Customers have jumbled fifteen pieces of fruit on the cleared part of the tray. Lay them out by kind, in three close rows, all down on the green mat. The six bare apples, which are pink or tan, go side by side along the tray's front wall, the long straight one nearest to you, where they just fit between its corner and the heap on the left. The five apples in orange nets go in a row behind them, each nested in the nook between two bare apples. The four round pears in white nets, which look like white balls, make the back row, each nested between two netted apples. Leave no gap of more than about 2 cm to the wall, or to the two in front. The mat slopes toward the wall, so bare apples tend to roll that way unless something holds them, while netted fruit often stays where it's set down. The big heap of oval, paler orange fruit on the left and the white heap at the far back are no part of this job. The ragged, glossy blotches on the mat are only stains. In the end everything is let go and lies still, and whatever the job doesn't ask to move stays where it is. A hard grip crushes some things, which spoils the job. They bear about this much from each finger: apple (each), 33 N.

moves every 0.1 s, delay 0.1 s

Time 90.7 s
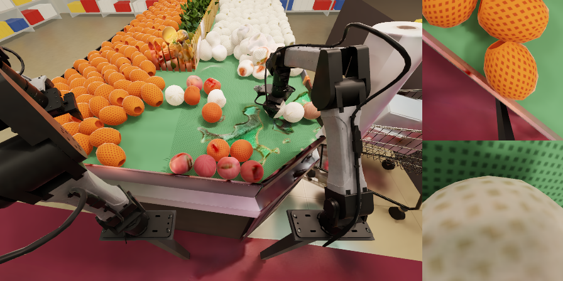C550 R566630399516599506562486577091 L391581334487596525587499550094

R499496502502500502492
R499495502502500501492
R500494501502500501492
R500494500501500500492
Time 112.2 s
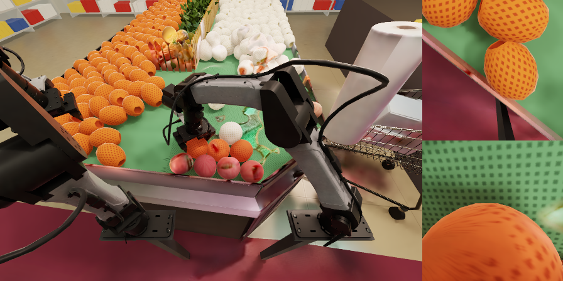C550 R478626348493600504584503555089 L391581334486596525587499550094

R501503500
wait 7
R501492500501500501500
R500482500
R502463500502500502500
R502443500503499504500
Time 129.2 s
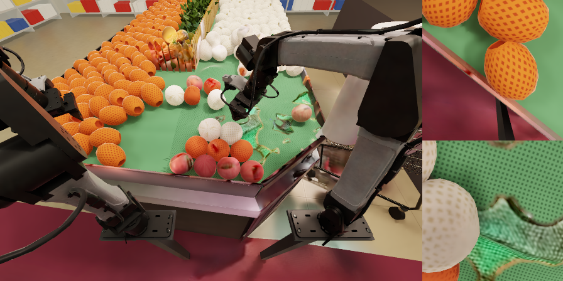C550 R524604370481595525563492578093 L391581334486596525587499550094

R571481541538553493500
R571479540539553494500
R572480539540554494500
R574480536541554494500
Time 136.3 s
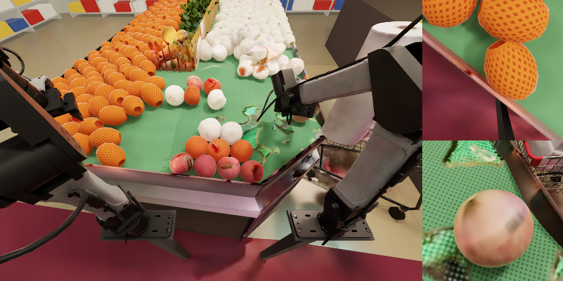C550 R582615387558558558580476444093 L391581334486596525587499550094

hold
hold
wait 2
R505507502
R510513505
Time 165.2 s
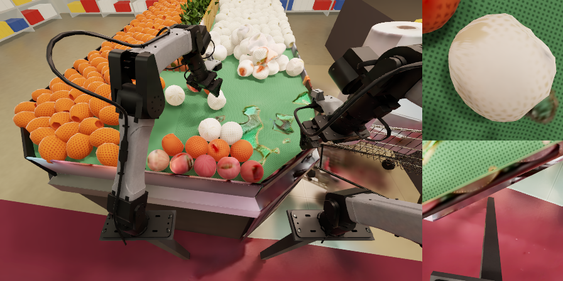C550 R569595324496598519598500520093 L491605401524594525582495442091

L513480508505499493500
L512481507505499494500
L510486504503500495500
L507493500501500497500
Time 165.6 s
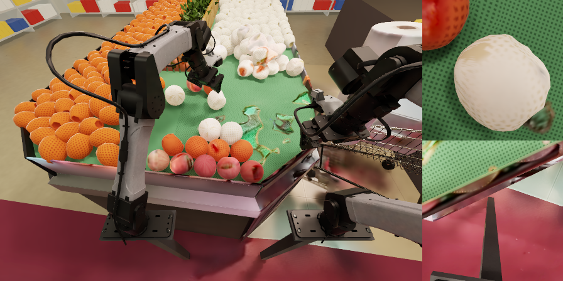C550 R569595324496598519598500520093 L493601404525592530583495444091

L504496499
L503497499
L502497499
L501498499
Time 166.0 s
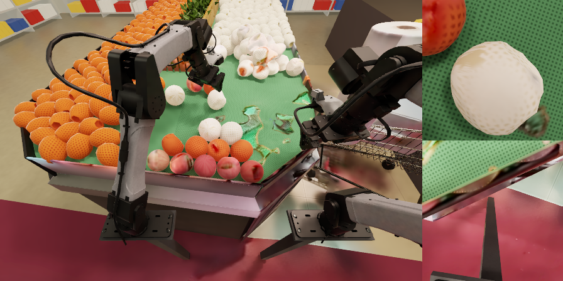C550 R569595324496598519598500520093 L494600404527591531583495444091

hold
hold
hold
hold
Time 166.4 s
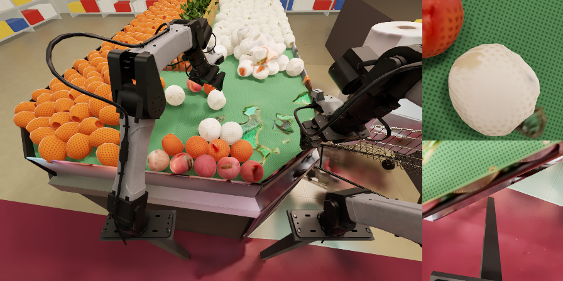C550 R569595324496598519598500520093 L494600404528591531582494444091

L502508500
L505517501
L508530503
L511540503
L511542506
L510543510
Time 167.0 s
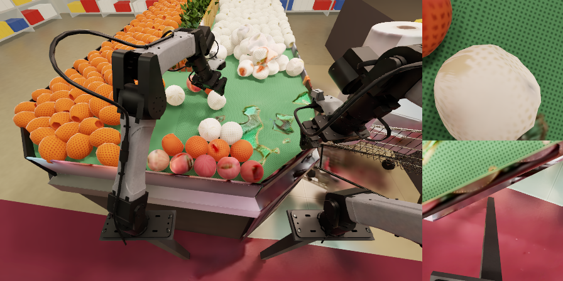C550 R569595324496598519598500520093 L497606404528591530582493443091

L507541510
L504540509
L502532506
L501526504
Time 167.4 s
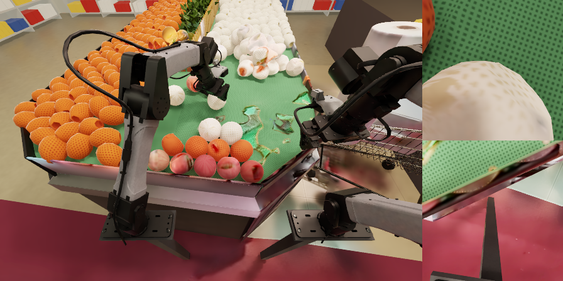C550 R569595324496598519598500520093 L500614407529590531582493443091

L500521501
L499521499
L498521498497499502500
L497521498497499502500
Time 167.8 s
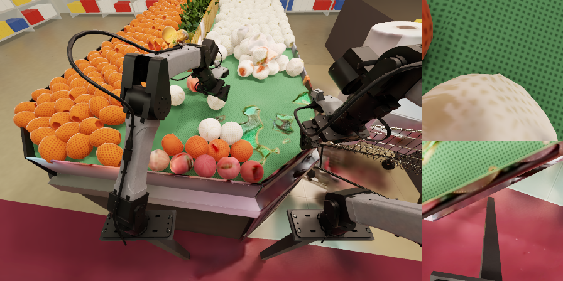C550 R569595324496598519598500520093 L500616408530590533582493443091

L497521498497499503500
L497521497497499503500
L497520497497499503495
L497520497497499503495
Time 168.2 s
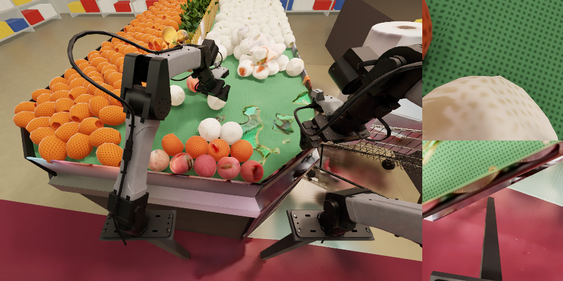C550 R569595324496598519598500520093 L501616408530589533582493443090

L497517497497499503492
L497511498498499502492
L498504499499500501492
L499502498499500501492
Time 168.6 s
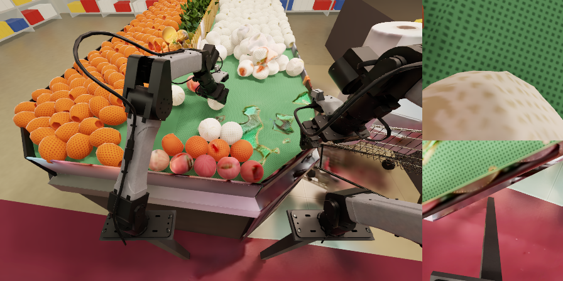C550 R569595324496598519598500520093 L500620408529591531582493443080

L499502498499500501492
L499502498499500501495
L499502498499500501495
L498488498501500500506
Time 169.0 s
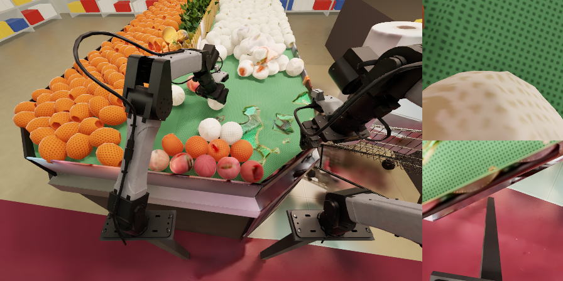C550 R569595324496598519598500520093 L500620408529591531582493443079

L498474497502500499500
L496451492503500499500
L494429488504500498500
L483411473502502496500
L475394463503503493500
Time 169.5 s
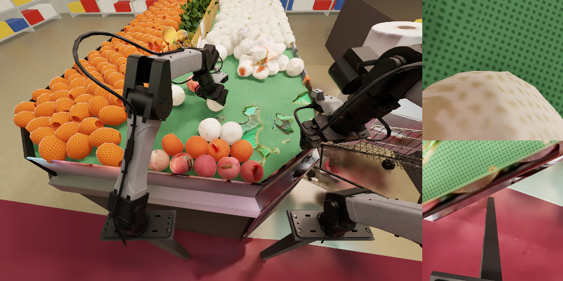C550 R569595324496598519598500520093 L499620404526593526582492444079

L463394448503505489500
L454407435501507486500
L445442426495508487500
L447470426492509488500
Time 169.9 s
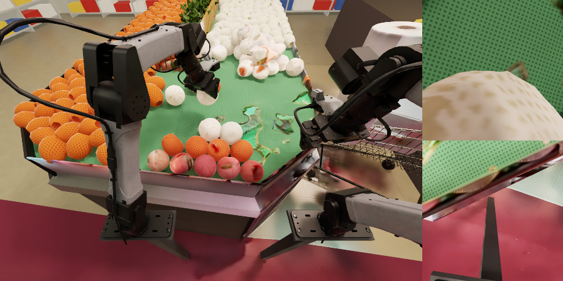C550 R569595324496598519598500520093 L488598388531592522581486443079

L460491436493509489500
L471499444495509490500
L486496464500508490500
L495491480503507490500
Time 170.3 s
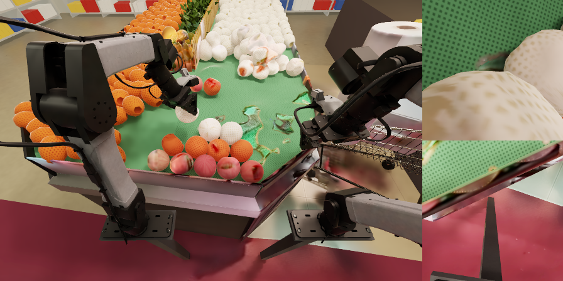C550 R569595324496598519598500520093 L472604368535594506579474444079

L502481495507505490500
L505475502509504491500
L506472505510503491500
L505471504509502491500
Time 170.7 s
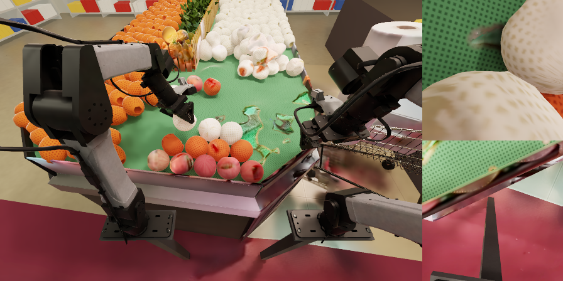C550 R569595324496598519598500520093 L470607364536593501576471442079

L505472503509502492500
L505472503508502492500
L504474502508501493500
L504480502506501494500
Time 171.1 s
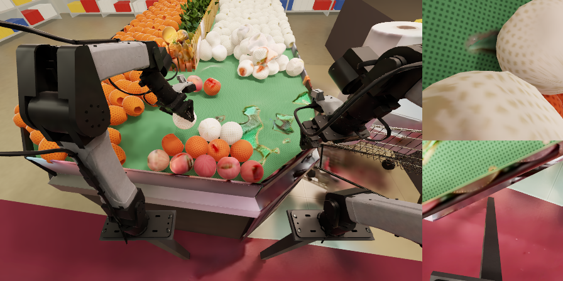C550 R569595324496598519598500520093 L471604364539592504575471440079

L503488502504501496500
L502496502
L501499503
L500500503
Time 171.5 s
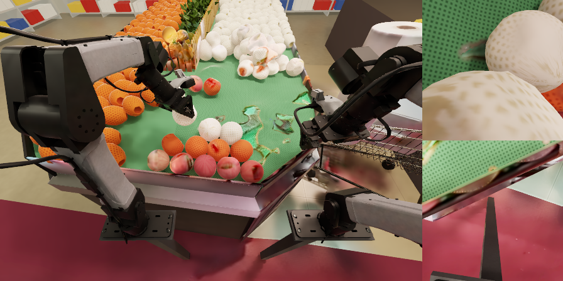C550 R569595324496598519598500520093 L472600364544590507573470438079

L500500503
L499500503
L499500502
L500500502
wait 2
L499509501
L498518501
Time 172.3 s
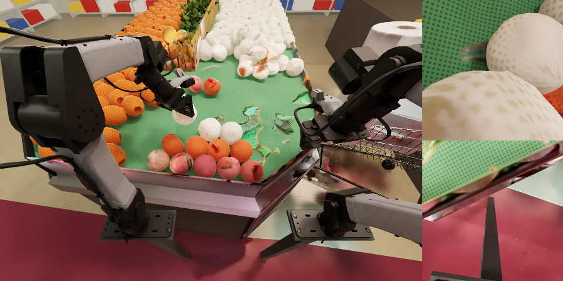C550 R569595324496598519598500520093 L472600364544590508573470438079

L497532500
L496545496497500501500
L496548495496500501500
L498544497
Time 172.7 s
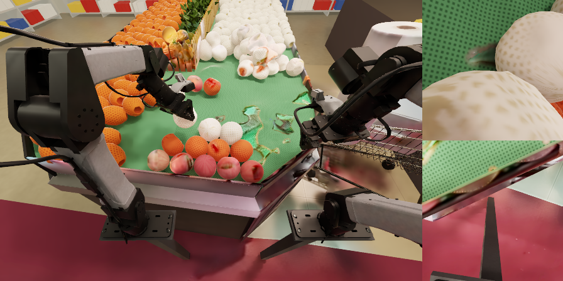C550 R569595324496598519598500520093 L471606365544589509573471438079

L499539499
L499535498
L498530497
L498528496497501501500
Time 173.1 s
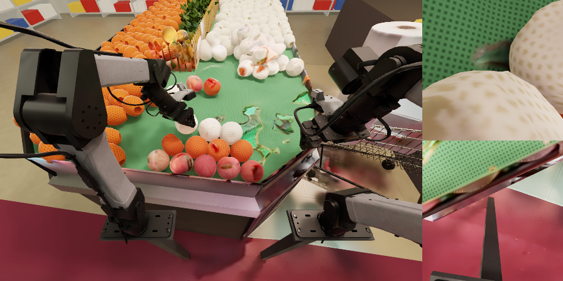C550 R569595324496598519598500520093 L471614366544589510573471438079

L498525494497500501500
L498524493496500501500
L498522492495500502500
L498520492495500502500
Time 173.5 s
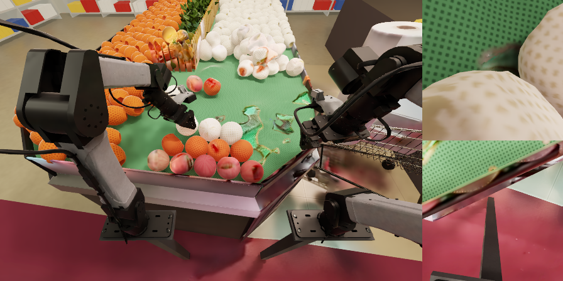C550 R569595324496598519598500520093 L471617366544589511572472437079

L498519491495500502514
L498519490495500502514
L497519489495500502510
L497519487494500502500
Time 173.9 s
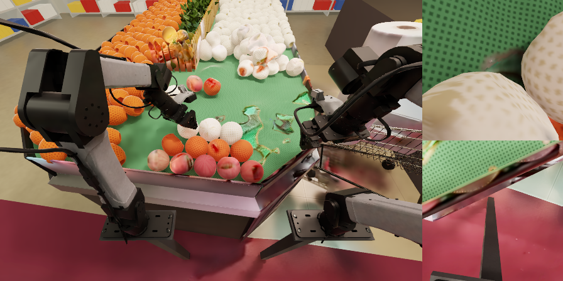C550 R569595324496598519598500520093 L471617368545588513572472437092

L496520486493500502500
L496520485493500502500
L496518487493500502500
L497513491495500502500
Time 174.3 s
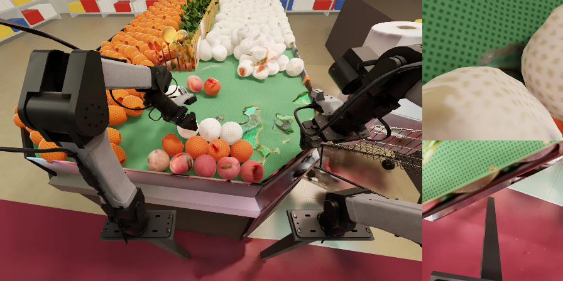C550 R569595324496598519598500520093 L471619366545589511572471437092

L497508495497500502500
L498504497
L498503498
L498502498
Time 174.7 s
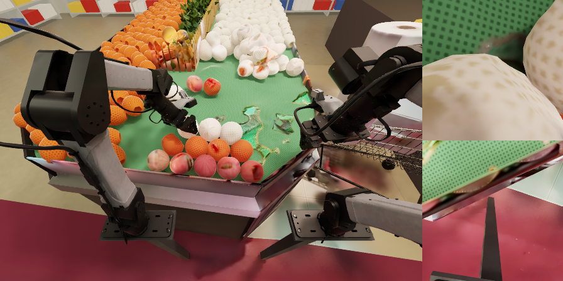C550 R569595324496598519598500520093 L471621365544589508572470438092

L498502498
L498502499
L498501499
L498501500
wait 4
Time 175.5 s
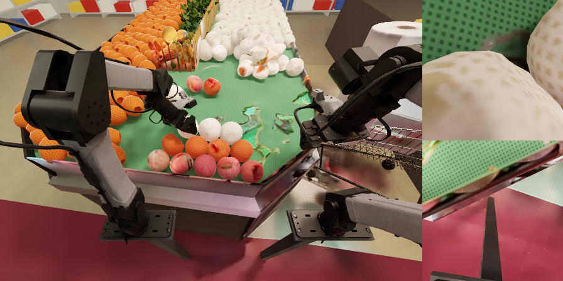C550 R569595324496598519598500520094 L471622365543590508573471438092

hold
L498492501
L496484501501500499500
L490467501502500499500
L485449503504500499500
L484433522510502500500
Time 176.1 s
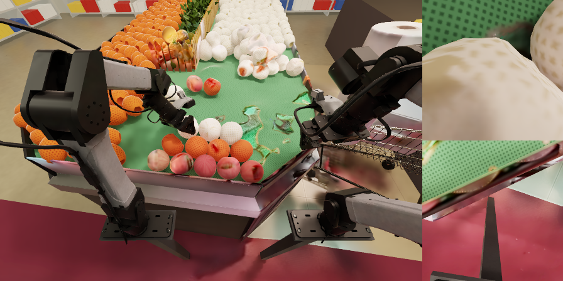C550 R569595324496598519598500520094 L468620364543590507573470439092

L485423536516503501500
L491432556521506503500
L495448567523507505500
L500472577523507506500
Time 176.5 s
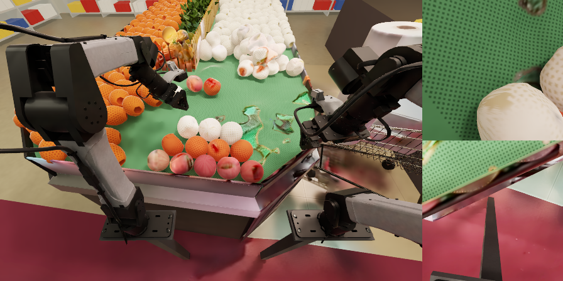C550 R569595324496598519598500520094 L464599380542587524572484432092

L503485583524507507500
L506490588526506507500
L510487595530506506500
L511489587527505505500
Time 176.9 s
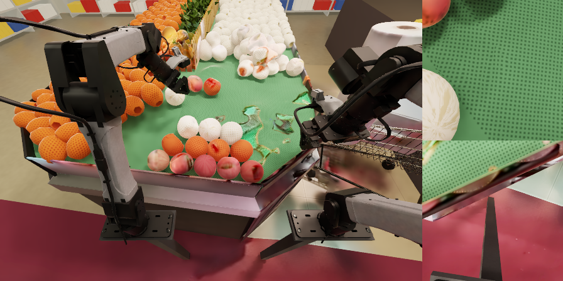C550 R569595324496598519598500520094 L463598403538585536568501427092

L514492577523505504500
L514494555518504502500
L513494539514503501500
L511490523511502500500
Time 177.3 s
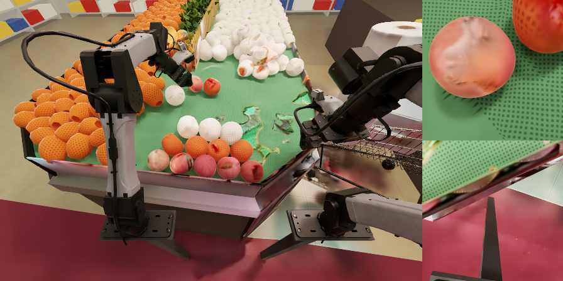C550 R569595324496598519598500520094 L464602423536580547565515425092

L510484519510502500500
L510481515509502500500
L510482514509501499500
L509485512508501499500
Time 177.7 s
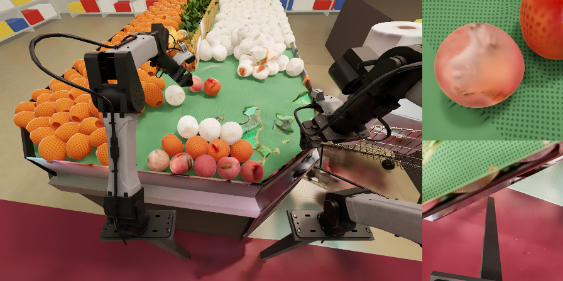C550 R569595324496598519598500520094 L465602426536579549564517425092

L509487511507501499500
L508488509506501499500
L505490507504500500500
L502493505503500500500
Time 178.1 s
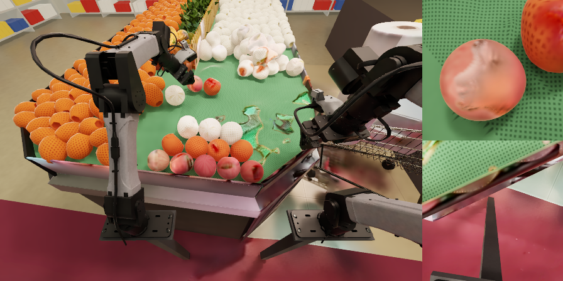C550 R569595324496598519598500520094 L467600428537577552563520425092

L499497503
L499502501
L499503500
L499502500
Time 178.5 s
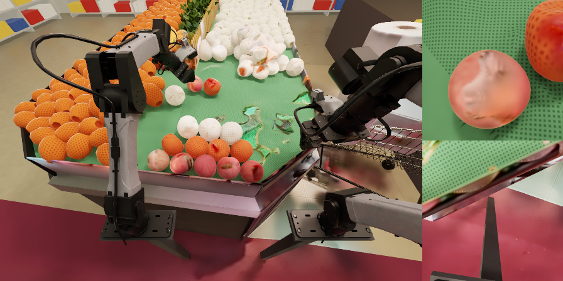C550 R569595324496598519598500520094 L467599429537576554563522426092

hold
hold
hold
hold
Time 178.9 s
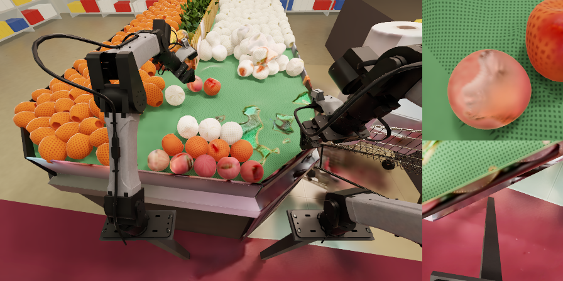C550 R569595324496598519598500520094 L467599429537576554563522426092

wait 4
L499501499
L499501499
L499501499
L499501499
L502508503
L505515507
L508527514
L511534519
L513533521
L515529521
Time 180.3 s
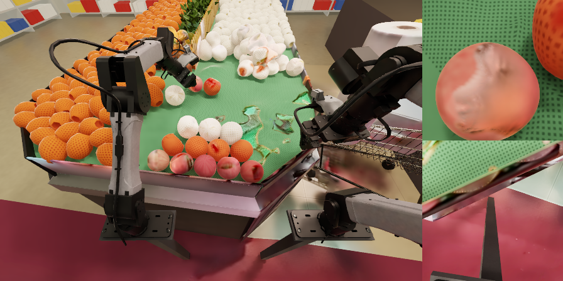C550 R569595324496598519598500520094 L468606431536577552563520425092

L514519519504500499500
L512512518505500499500
L509505515505500499500
L508502513504499498500
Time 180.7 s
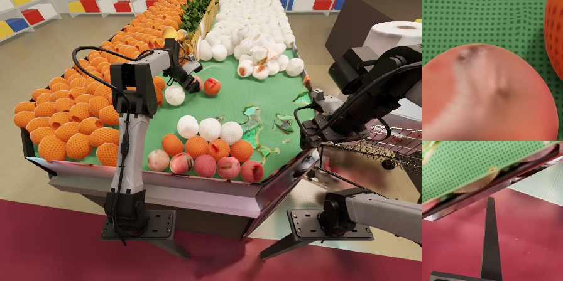C550 R569595324496598519598500520094 L470618436536578551563520425092

L507499509503499498500
L507498507503500499500
L506498505
L506498504
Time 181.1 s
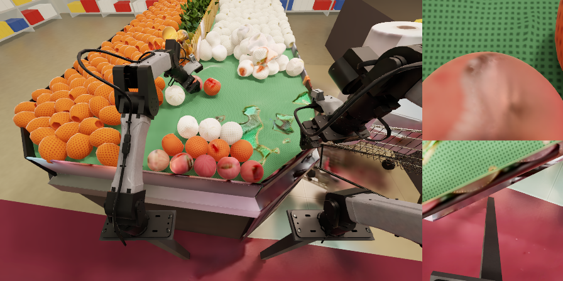C550 R569595324496598519598500520094 L471618438536577552563521425092

L506499503
L506499503
L506499503
L504500502
